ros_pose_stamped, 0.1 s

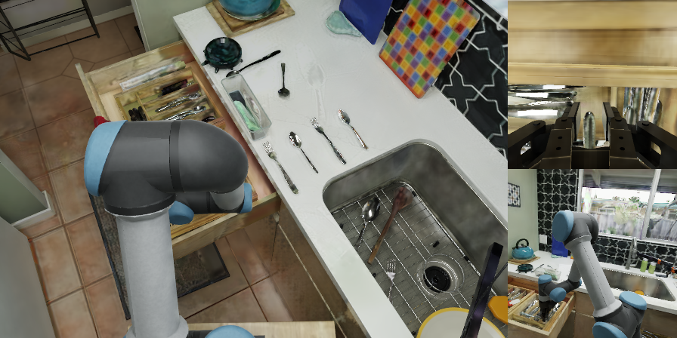R 475 141 -126, 0 0 -100, -44 90 0, 23. Camera -91 -41 1058, 51 -1 -86, -2 -100 0
pose: {position: {x: 0.4745, y: 0.1410, z: -0.1257}, orientation: {x: 0.224, y: -0.974, z: 0.000, w: 0.002}}
gripper: {position: 0.0229}

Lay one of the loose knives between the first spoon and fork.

pose: {position: {x: 0.4776, y: 0.1426, z: -0.1251}, orientation: {x: 0.224, y: -0.974, z: 0.000, w: 0.001}}
